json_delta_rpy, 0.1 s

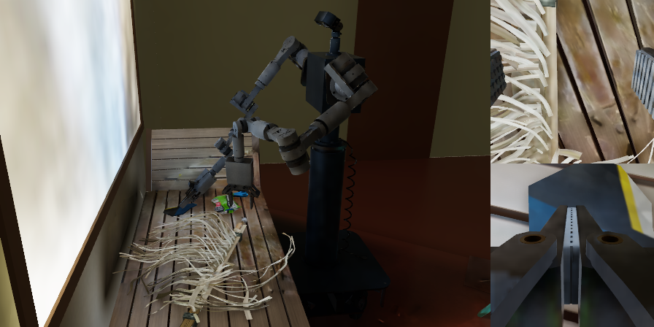R 612 -74 37, 70 17 -69, 24 -97 1, 0. L 371 297 199, -6 -16 -99, -94 34 0, 71. Camera 509 1777 909, -10 -93 -34, -99 10 0

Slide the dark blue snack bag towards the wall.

{"right": {"position": {"x": -0.4, "y": -0.2, "z": 1.4}}, "left": {"grip": 0.87}}
